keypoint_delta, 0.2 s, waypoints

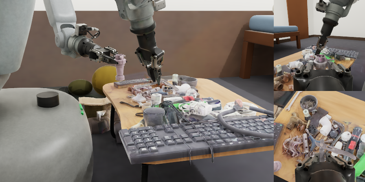R 61 223 830, 24 93 28, 67 5 -74, 16. L -56 176 913, 73 17 -66, -67 0 -74, 38. Camera 289, 0 29 96, 100 0 0

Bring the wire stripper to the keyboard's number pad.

R488483525478493516458498542 L500500500506500507492500491
